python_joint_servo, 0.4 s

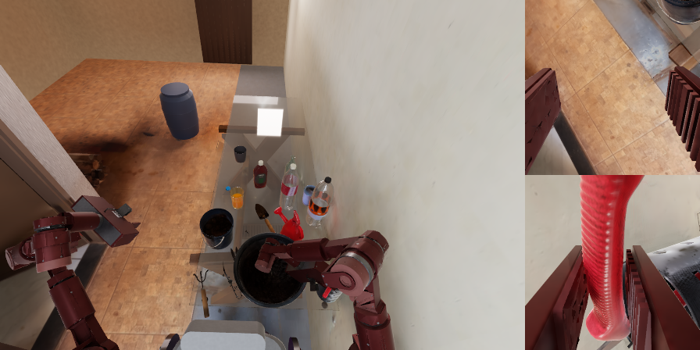R joints 51 106 -44 -103 -31 -97 89, 272 -338 227, -26 -77 -58, 23 53 -82, 16. L joints -29 52 -42 -109 -101 127 -35, 382 367 473, 56 -2 -83, -53 -78 -33, 51. Camera -41 -58 1160, 68 -1 -73, 2 -100 3
right.servo_j([0.894, 1.842, -0.769, -1.791, -0.548, -1.702, 1.548])
right.gripper.move(0.016)
left.servo_j([-0.500, 0.913, -0.735, -1.907, -1.755, 2.210, -0.614])
left.gripper.move(0.051)

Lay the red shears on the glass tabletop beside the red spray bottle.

right.servo_j([0.949, 1.797, -0.741, -1.780, -0.546, -1.768, 1.529])
right.gripper.move(0.007)
left.gripper.move(0.050)
